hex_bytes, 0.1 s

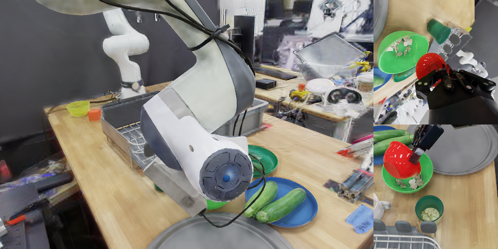R -11 318 553, -15 41 90, -69 -70 20, 6. Camera 493, -2 42 91, 100 5 0

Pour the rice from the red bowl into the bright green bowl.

8788507F78948AF801FF9
